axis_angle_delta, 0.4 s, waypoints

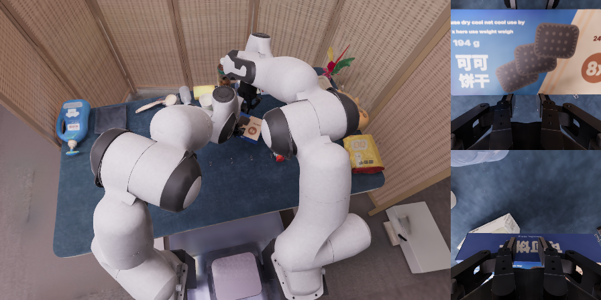R 601 -126 139, -26 19 -95, -51 -86 -3, 30. L 500 -59 121, 15 -8 -98, -51 -86 -1, 30. Camera -83 4 1101, 46 -3 -89, -10 -99 -2

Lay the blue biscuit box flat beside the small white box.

right position: -2.3 7.5 -0.1; rotation: -0.12 0.29 0.95 9.1; gripper: 3.0
left position: -2.6 5.7 2.2; rotation: -0.15 -0.20 0.97 8.4; gripper: 3.0
